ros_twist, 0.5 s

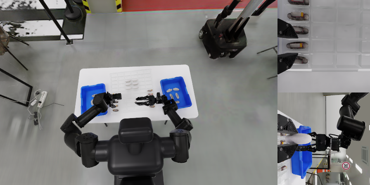R 383 -16 163, -2 100 1, 100 2 0, 22. L 395 192 66, 0 -18 -98, -100 -6 1, 33. Camera 6 -22 1328, 37 -2 -93, -5 -100 0

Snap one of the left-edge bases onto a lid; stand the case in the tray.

right_twist: {linear: {x: 0.000, y: 0.000, z: 0.000}, angular: {x: 0.00, y: 0.00, z: 0.00}}
right_gripper: {position: 0.000}
left_twist: {linear: {x: 0.001, y: 0.001, z: -0.025}, angular: {x: 0.29, y: -0.01, z: 0.01}}
left_gripper: {position: 0.033}
